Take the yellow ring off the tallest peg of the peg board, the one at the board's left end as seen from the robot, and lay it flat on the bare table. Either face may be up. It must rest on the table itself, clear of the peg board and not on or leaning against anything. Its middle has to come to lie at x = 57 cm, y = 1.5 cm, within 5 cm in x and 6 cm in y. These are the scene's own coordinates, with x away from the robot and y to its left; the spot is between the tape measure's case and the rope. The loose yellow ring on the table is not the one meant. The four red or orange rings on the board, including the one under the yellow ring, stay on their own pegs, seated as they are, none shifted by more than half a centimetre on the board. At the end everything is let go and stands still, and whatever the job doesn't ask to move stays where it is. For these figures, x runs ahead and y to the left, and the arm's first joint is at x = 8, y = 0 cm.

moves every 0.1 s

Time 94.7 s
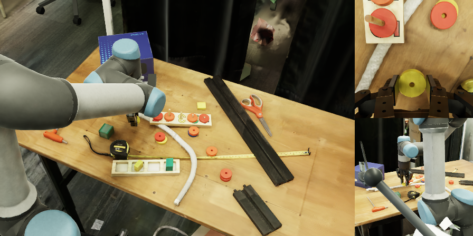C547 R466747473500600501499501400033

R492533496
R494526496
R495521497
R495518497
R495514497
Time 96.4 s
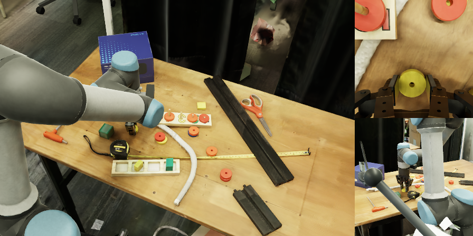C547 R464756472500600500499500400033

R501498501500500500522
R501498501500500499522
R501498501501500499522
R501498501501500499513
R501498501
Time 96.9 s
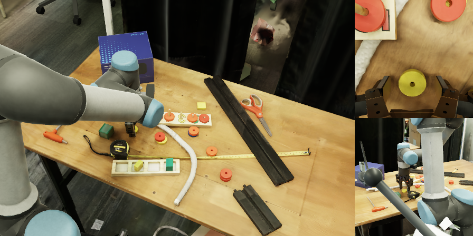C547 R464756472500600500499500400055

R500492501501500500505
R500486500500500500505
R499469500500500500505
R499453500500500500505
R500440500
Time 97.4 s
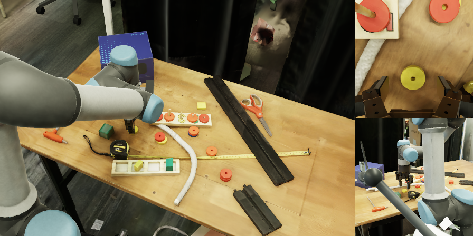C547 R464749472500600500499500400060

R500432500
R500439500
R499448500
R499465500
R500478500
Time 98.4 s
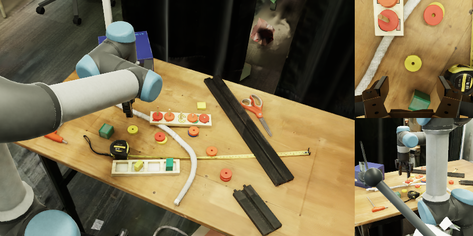C547 R464731472501600500499500400060

hold
hold
hold
hold
hold
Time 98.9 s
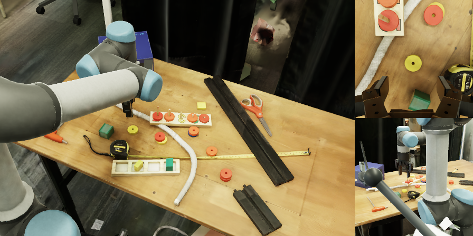C547 R464731472501600500499500400060

hold
hold
hold
hold
hold
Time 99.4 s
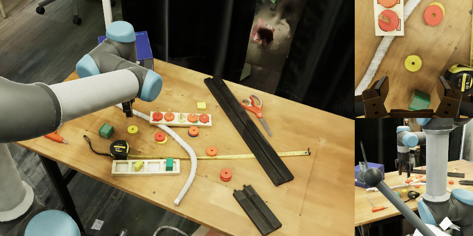C547 R464731472501600500499500400060

done
